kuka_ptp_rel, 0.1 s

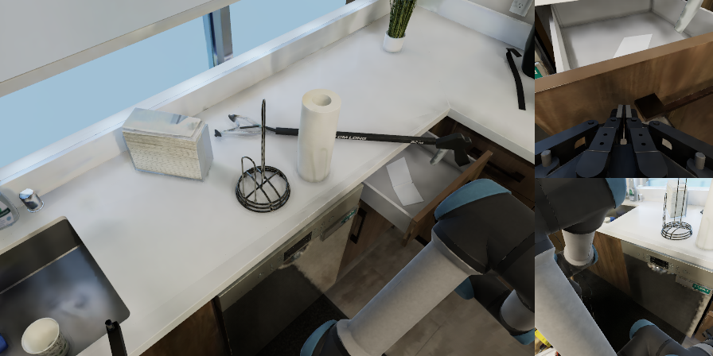R joints -255 -47 113 -176 -38 -65, 472 -485 80, 82 1 -58, 1 -100 0, 1. Camera -66 244 1128, 63 -18 -76, -28 -96 0

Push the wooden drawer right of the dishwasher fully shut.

PTP_REL {A1 0.20, A2 0.04, A3 -0.03, A4 -0.25, A5 -0.07, A6 0.30}
GRIP(0.3)
